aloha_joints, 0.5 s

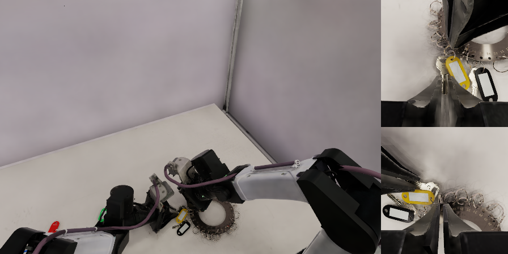R joints 17 90 43 -4 -11 -12, 335 -181 37, 55 35 -76, 54 -84 0, 6. L joints -42 131 70 40 40 12, 340 -129 21, 10 -94 -33, -99 -11 3, 6. Camera -33 0 714, 67 -33 -66, -44 -90 0
[-0.727, 2.288, 1.214, 0.702, 0.694, 0.210, 0.07, 0.298, 1.578, 0.742, -0.061, -0.184, -0.214, 0.07]

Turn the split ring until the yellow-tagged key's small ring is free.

[-0.722, 2.279, 1.196, 0.711, 0.701, 0.219, 0.00, 0.234, 1.549, 0.410, 0.582, -0.310, -0.189, 0.00]
